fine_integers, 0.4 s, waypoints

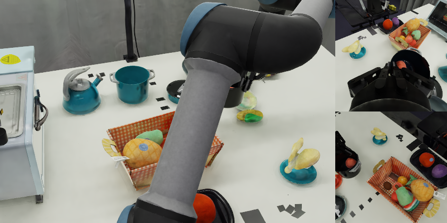R 580 -306 158, -41 48 -77, 68 73 9, 8. Camera -411 234 915, 76 -24 -61, -30 -95 0
57995,-30563,15765,-8771,-23495,-4290,782

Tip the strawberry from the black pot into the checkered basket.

54028,-27608,24990,-11747,-24727,-1832,0
